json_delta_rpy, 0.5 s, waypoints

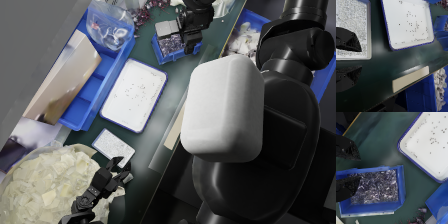R 283 -327 143, 12 -3 -99, 65 -75 10, 32. L 297 183 71, -12 -69 -72, -98 17 0, 27. Camera 151 97 1052, 8 -17 -98, -90 -44 0

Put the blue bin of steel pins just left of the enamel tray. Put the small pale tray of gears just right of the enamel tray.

{"right": {"position": {"x": 5.0, "y": 3.5, "z": -18.4}, "rotation": {"roll": -7.6, "pitch": 2.9, "yaw": 3.9}, "grip": 0.35}, "left": {"position": {"x": 0.0, "y": -0.4, "z": -0.5}, "rotation": {"roll": 0.7, "pitch": 0.2, "yaw": 0.1}, "grip": 0.28}}
